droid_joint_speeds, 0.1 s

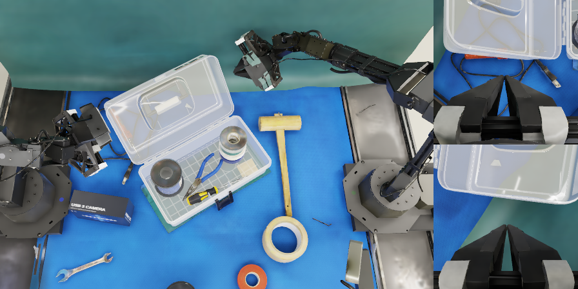R joints -48 10 15 43 38 -126, 311 -80 160, 11 66 -75, 61 55 57, 0. L joints 2 -42 57 40 53 -42, 110 258 173, 52 -36 -78, -81 -49 -31, 0. Camera -282 2 1018, 40 -2 -91, -2 -100 2

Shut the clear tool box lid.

[0.00, 0.01, -0.01, 0.00, 0.00, -0.01, 1.00, 0.01, -0.02, -0.01, -0.01, 0.02, 0.02, 1.00]
